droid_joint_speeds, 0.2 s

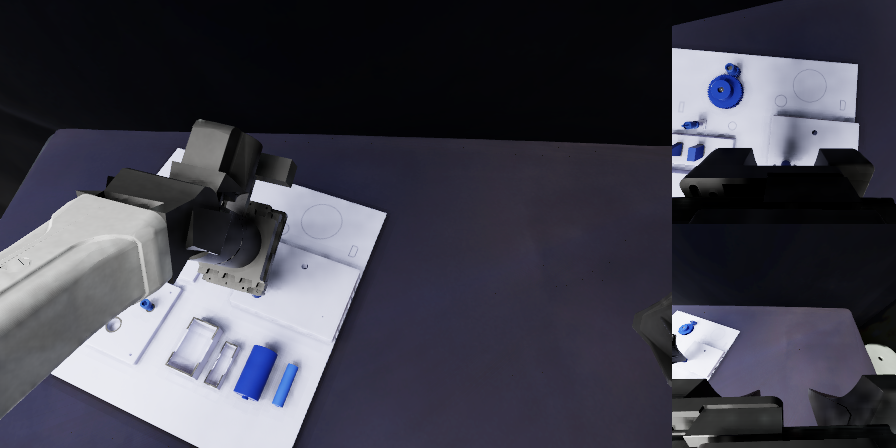R joints 1 72 72 -43 0 0, 332 -245 233, 74 2 -68, 2 -100 0, 73. L joints -14 120 92 -40 0 0, 434 143 45, 37 -9 -92, -24 -97 0, 26. Camera 225 9 538, 53 5 -85, 5 -100 -3

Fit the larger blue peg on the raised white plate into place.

[0.00, 0.00, 0.00, 0.00, 0.00, 0.00, 0.01, 0.00, 0.01, 0.01, 0.00, 0.00, 0.00, 0.65]
